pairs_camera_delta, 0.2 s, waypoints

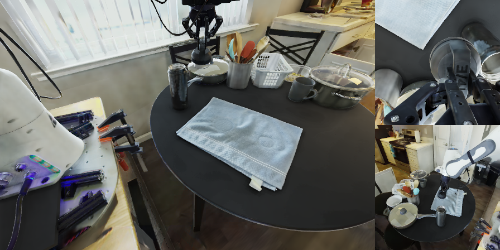R 52 -290 547, 5 59 80, -100 3 4, 20. Camera 478, -4 -72 -69

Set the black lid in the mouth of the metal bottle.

position x=-45 y=-12 z=+0 rotation rx=+0.7 ry=+3.8 rz=+3.8 grip=-20
